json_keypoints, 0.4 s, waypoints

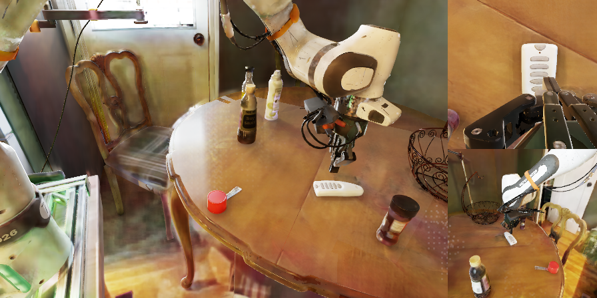R 699 -1 82, -2 1 -100, 43 90 1, 0. Camera 216 -399 500, 32 77 -55, 93 -37 2
{"arm": {"points": [701.3, -3.2, 202.3, 695.0, -10.5, 82.2, 703.6, 7.6, 82.3]}}

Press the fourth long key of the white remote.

{"arm": {"points": [711.4, -4.7, 188.8, 706.2, -13.7, 68.8, 715.2, 4.6, 68.8]}}
